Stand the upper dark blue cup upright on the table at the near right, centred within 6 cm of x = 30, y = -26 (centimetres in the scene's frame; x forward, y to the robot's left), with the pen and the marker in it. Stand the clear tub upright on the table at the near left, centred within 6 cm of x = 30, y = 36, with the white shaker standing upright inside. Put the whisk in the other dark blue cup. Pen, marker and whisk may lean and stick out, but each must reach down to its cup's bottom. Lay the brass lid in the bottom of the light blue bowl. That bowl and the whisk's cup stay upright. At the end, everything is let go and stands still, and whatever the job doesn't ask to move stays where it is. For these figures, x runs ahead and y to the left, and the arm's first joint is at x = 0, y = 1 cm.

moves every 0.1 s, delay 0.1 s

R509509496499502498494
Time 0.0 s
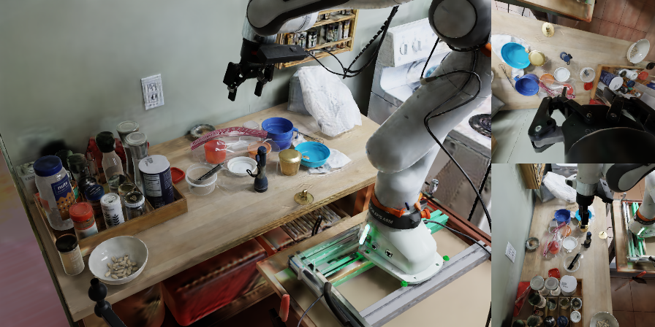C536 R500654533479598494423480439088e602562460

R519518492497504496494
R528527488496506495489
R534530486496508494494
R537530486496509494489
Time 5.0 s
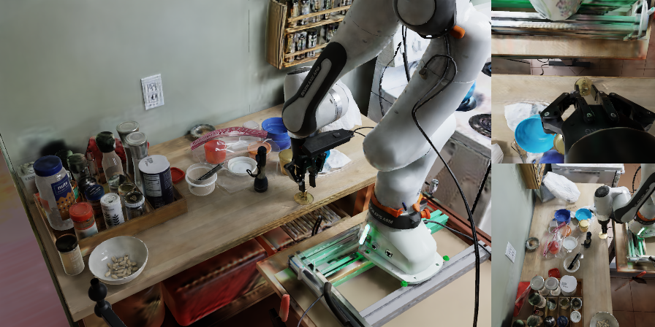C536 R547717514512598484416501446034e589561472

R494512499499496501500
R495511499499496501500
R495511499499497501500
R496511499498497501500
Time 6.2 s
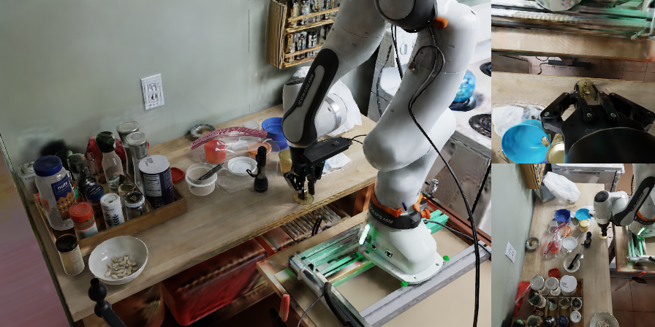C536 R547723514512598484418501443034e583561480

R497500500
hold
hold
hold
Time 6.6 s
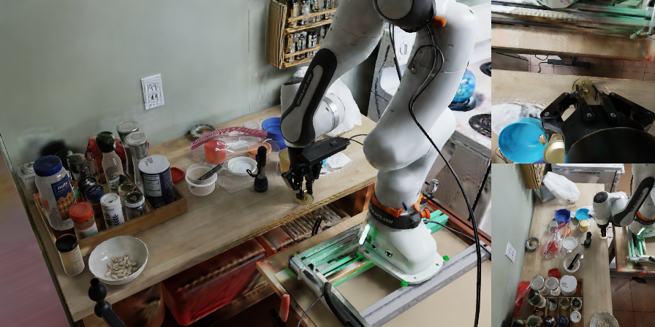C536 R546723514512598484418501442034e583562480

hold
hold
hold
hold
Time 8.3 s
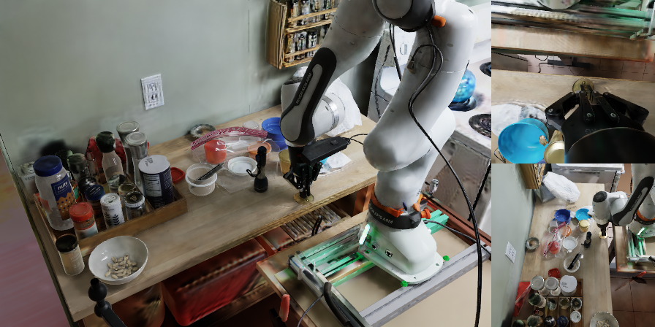C536 R546723514513598482418500442012e585561479

R504451521501499501490
R507440538502497502490
R512438552503496502490
R518440562503495501490
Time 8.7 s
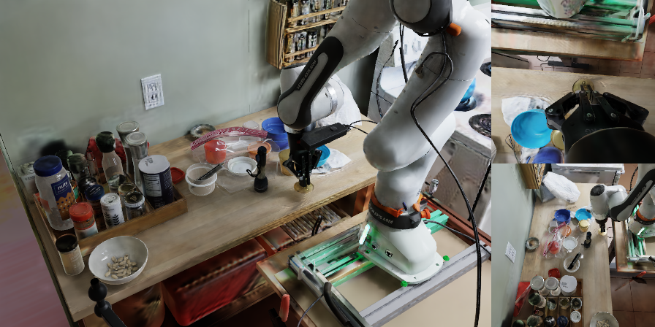C536 R546710520512597481419498442012e591561472

R520452560503495500490
R520464556502495499490
R519478552502495498490
R518487551502495497490
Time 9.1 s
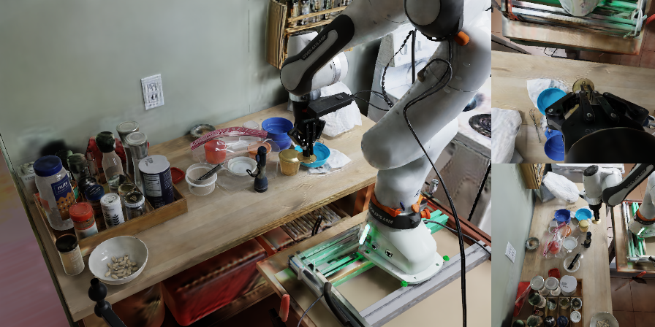C536 R549697535510598483420497440012e596561468

R518497552501495497490
R517505552500495496490
R515508541500496496490
R514511539500496496490
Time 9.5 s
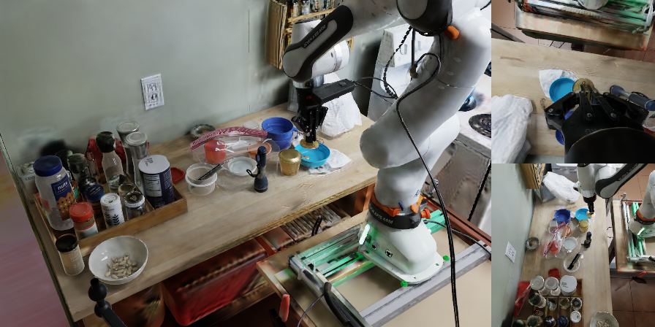C536 R552695547510598484422498438012e594560472

R512512537500496497490
R512511537501496497490
R511510532501496497490
R510513527502497498490
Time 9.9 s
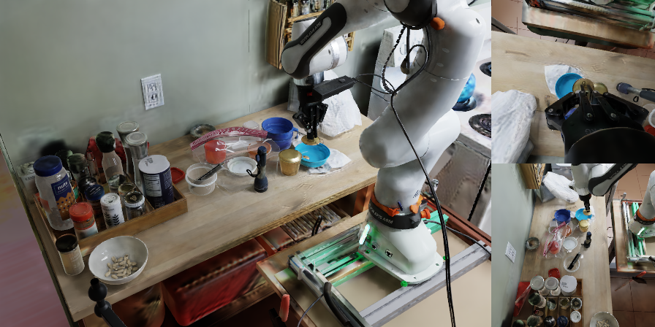C536 R554697553512598483423498436012e591561479

R509515522502497498490
R508515520503497498490
R508515518503497498490
R508514518503497498490
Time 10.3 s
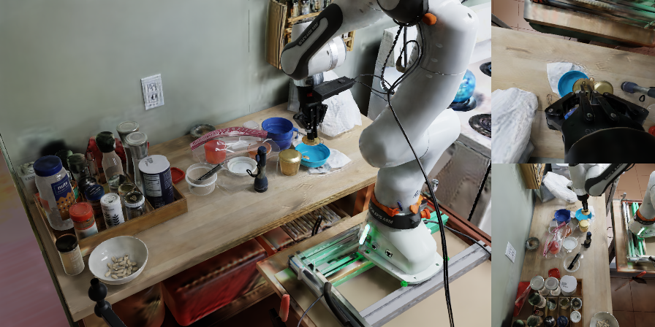C536 R554700556512598483423498436012e589561484

R508514518503497498490
R508514518503497499490
R508512517502497499490
R508509516502498499490
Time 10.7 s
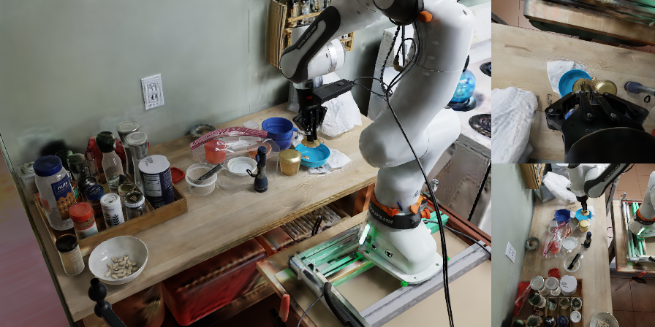C536 R555703557512598483424498435012e588562486

R507506515502498499490
R506505514503498499490
R506504513503498499490
R506504512503498499490
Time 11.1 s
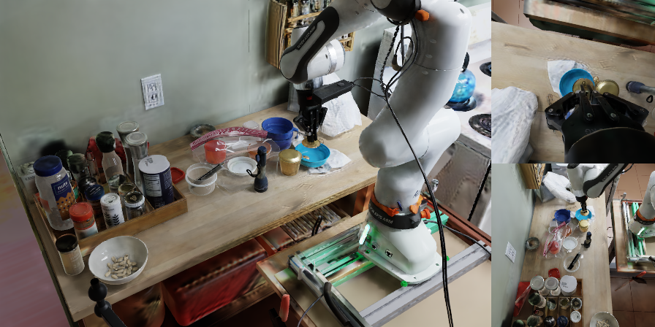C536 R555703558512598483424498435012e587562488

R506504510502498499490
R504503506
R502502503
hold
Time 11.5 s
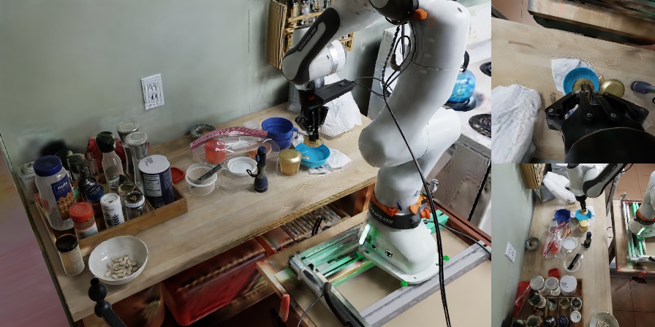C536 R557704561513598485425500434012e587562489

hold
hold
hold
hold
hold
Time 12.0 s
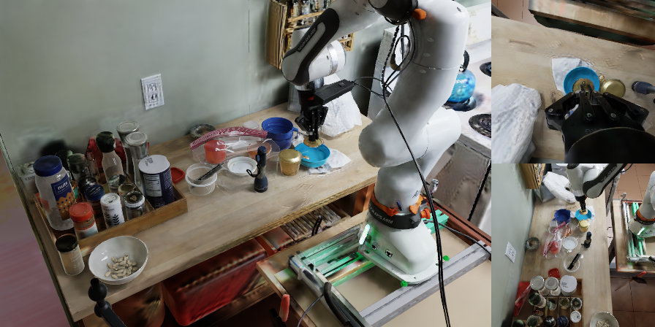C536 R556704561514598485425500434012e586563489

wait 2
R500510499
R501520498
R501530497
R502534495
R503531495
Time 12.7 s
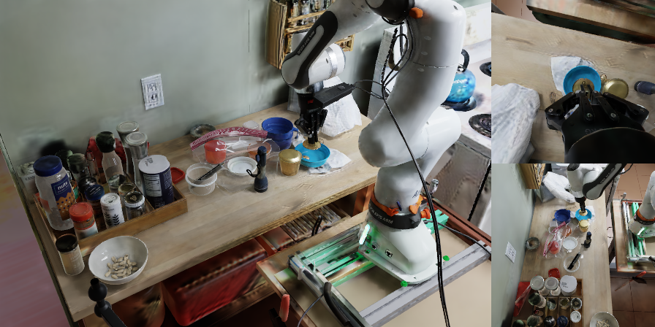C536 R556710561513598485425500434012e585563493

R503527495
R502522497
R502518497
R502515497
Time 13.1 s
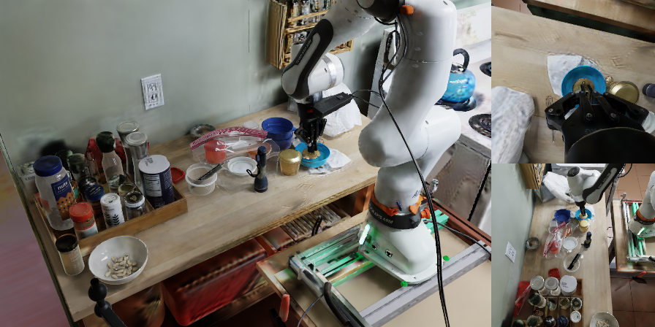C536 R556716561513598485426500433012e582565498

R502514497
R502513497
R502511497
R502510497
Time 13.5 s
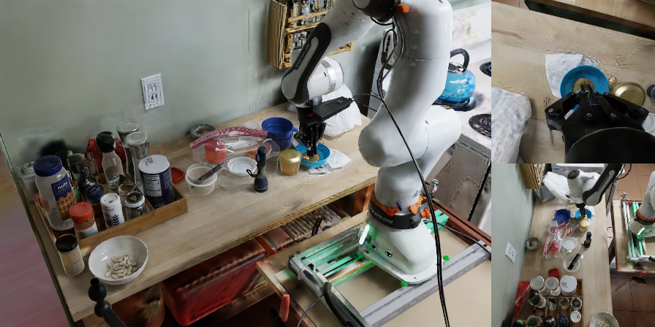C536 R556719561513598485426499433012e581566500

R502508497
R502507498
R502505498
R502504498
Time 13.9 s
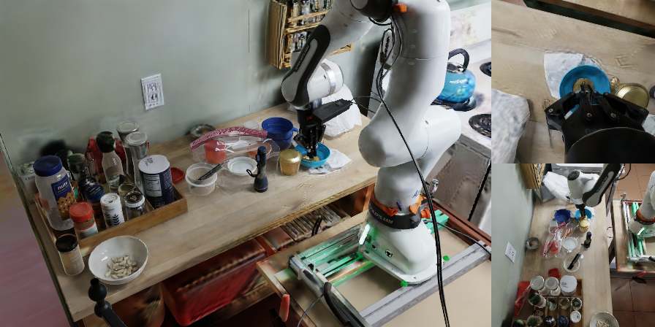C536 R556721560513598485426499433012e580567501

R502503498
R502503498
R502502498
R502502498
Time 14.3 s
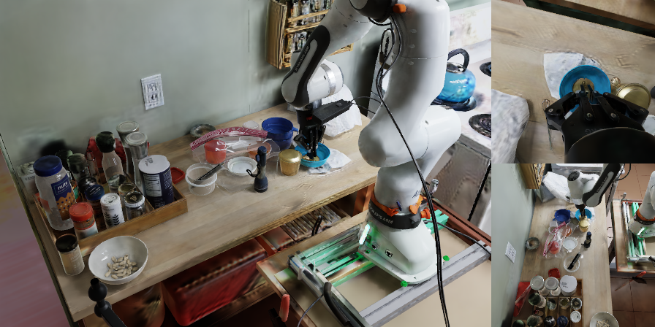C536 R557721560513598485426500433012e580567502

R502501498
R502500498
hold
hold
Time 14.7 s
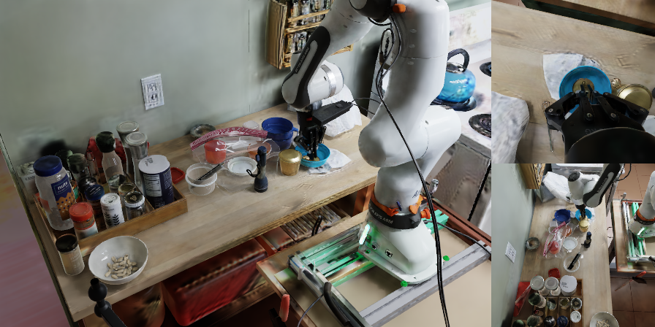C536 R557722560513598485425500434012e580567502

R501499499500500500518
R501498499500500500518
R501483500500500500518
R500468501500500500510
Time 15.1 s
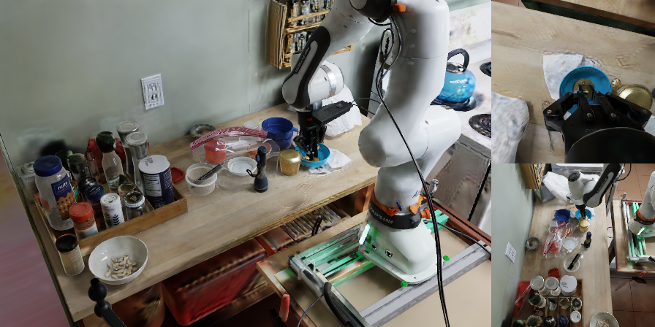C536 R557722560513598485425500434030e581567501

R494450510501500501500
R489436518501500503500
R483431528502500505500
R479431534502500507500
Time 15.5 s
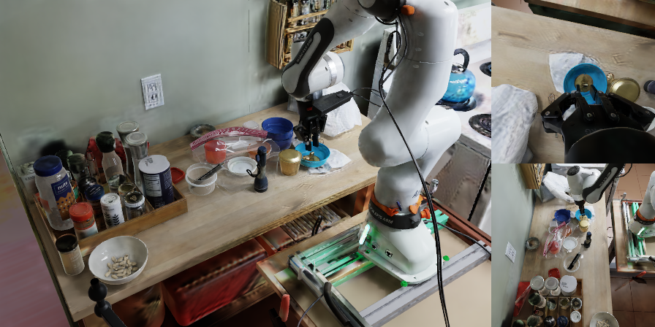C536 R555709565512599488424502435030e584564495

R476443535501499508500
R474455535499499508500
R474470535499498508500
R473481535498498509500
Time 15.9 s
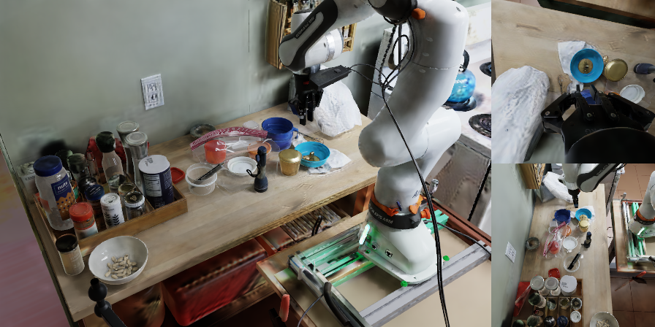C536 R550694576507600494424501436030e586563490

R479491525497498507500
R479499524496498506500
R480503523497498506500
R478504524497498506500
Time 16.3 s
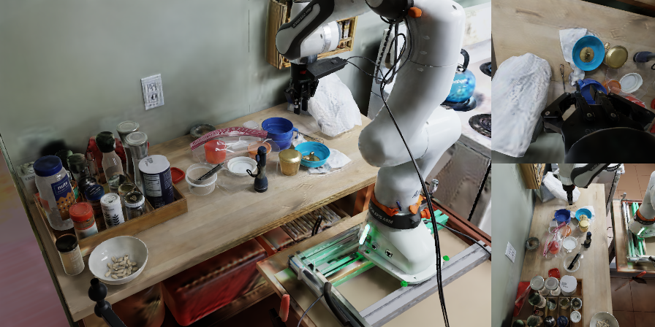C536 R546692584502600496423499436030e585563493

R481503519497498505500
R482504519498498505500
R483504517498498505500
R483504516498498506500
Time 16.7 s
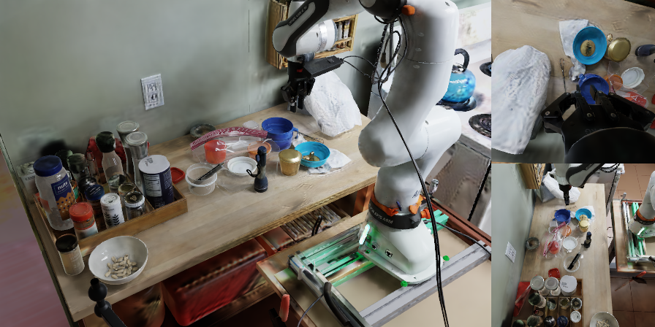C536 R544692588500600496423497436030e583565497

R484504516498498506500
R484504515499498505500
R485504515499497505500
R484504514499497505500
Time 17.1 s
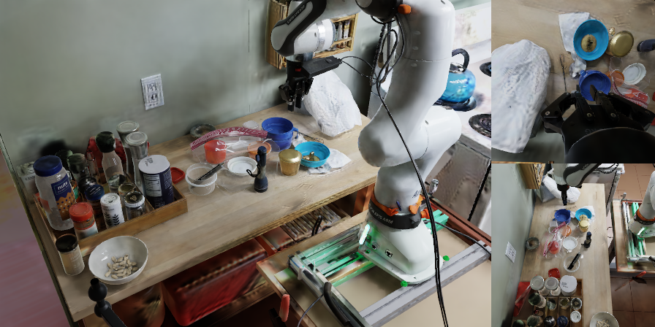C536 R543693591498600496423496436030e582566499

R485504512498498505500
R486503510498498504500
R488502508498498504500
R488501506498498504500
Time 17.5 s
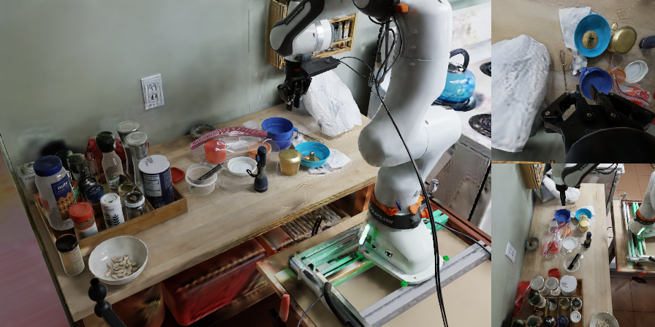C536 R542694593498600496423496436030e582566501

R489501505498498504500
R489500505498497504500
R491501504499498503500
R494501503
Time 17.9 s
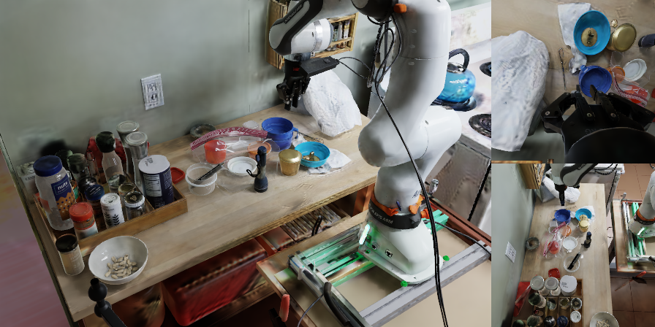C536 R540694594495600496424493435030e581567502

R496501501
R498500499
R499499498
R500498497
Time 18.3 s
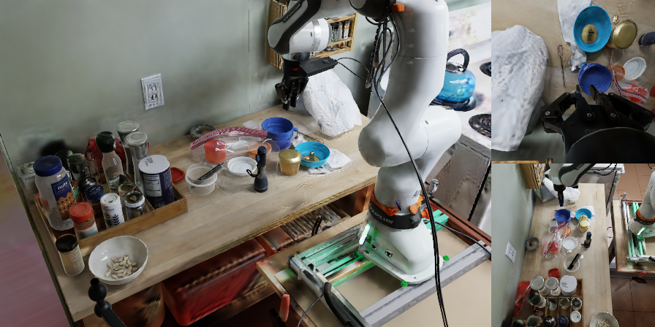C536 R539695595494600495425492435030e581567503

R500498497
R500498497
R500498497
R501498498
R501498498
R501498498
R501498499
R500509499
R500521499
R500530499
R500536499
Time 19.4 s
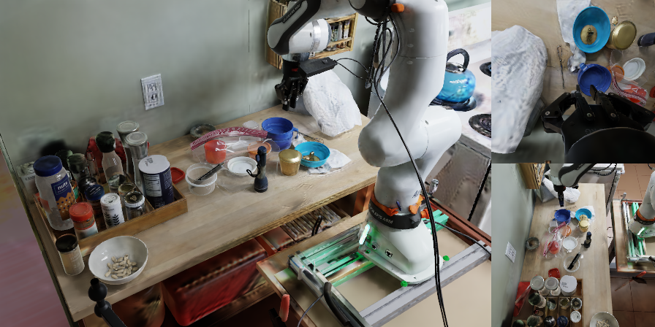C536 R539696593494600494425492435030e580568504

R499537501
R499529502
R499524503
R499520503
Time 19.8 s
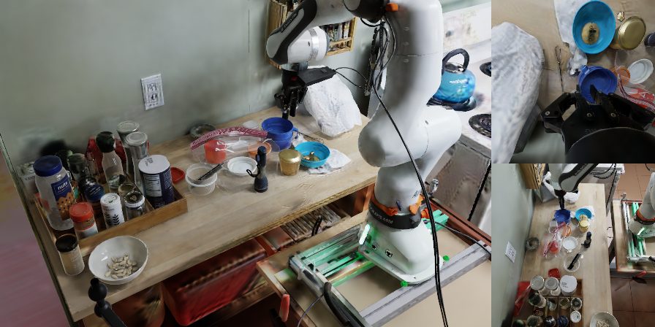C536 R539704593495600493424492435030e578570507

R499518503
R499518503
R499518502
R500519502
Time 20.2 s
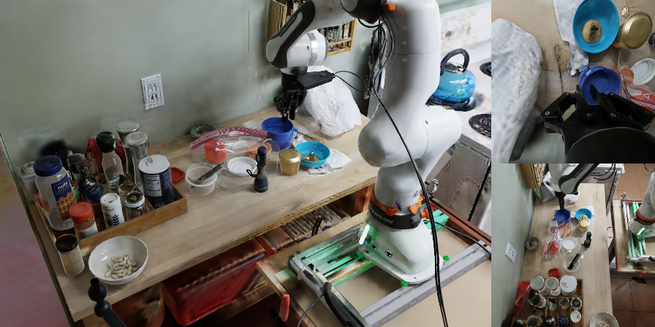C536 R539707593495600493424492435030e578571509

R500519502
R500516502
R500513502
R500510502
